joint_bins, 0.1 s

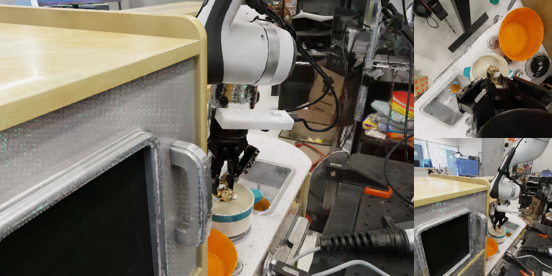R joints -10 49 -3 -109 29 153 -1, 562 -116 167, -1 21 -98, 62 77 16, 28. Camera 272 433 563, 46 -78 -42, -86 -51 0

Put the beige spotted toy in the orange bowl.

128 127 128 128 128 128 128 1
